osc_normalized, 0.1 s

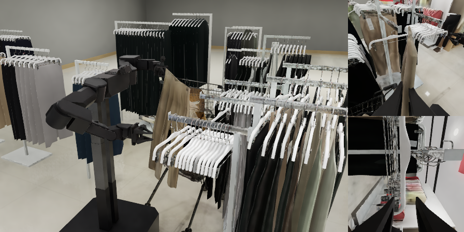R 407 -360 1188, 100 -6 1, -1 0 100, 31. L 239 307 1333, 72 -64 -27, -66 -75 4, 8. Camera 971 -1613 1793, -31 89 -34, 94 33 0

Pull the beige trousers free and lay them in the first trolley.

[0.002, 0.001, -0.003, 0.000, 0.000, 0.000, 0.36, -0.006, 0.041, 0.030, 0.002, -0.008, 0.023, 1.00]
